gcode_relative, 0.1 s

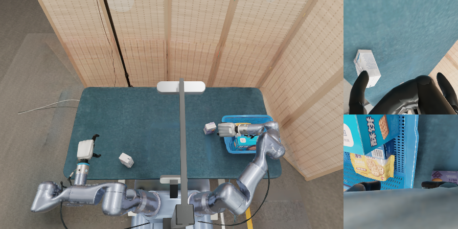R 441 -327 148, 23 -34 -91, -5 93 -36, 61, tips -23 86 126, -34 137 136, -34 78 85, -47 79 69, -62 78 62. L 305 436 175, 45 -53 -72, 88 13 45, 99, tips 27 72 135, 37 157 132, 37 79 83, 48 81 66, 63 81 57. Camera -105 22 1256, 51 0 -86, 2 -100 2

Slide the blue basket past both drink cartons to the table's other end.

T1 G91 G1 X-0.3 Y-2.9 Z-14.2 A0.0 B0.0 C0.0 S58.3
